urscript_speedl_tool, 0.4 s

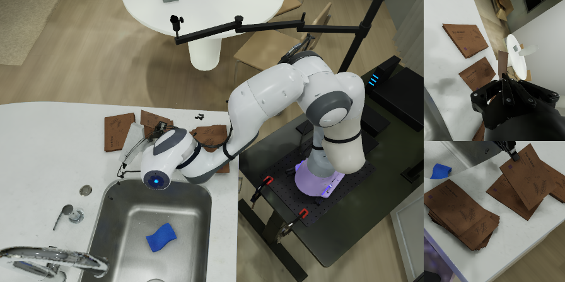R -194 890 628, -15 52 84, 40 -75 53, 2. Camera 1039, 0 84 55, 100 -1 0

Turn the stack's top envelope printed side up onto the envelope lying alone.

speedl(in_tool([-0.022, -0.049, 0.032, 0.00, -0.02, -0.74]), a=5)
rq_move(255)
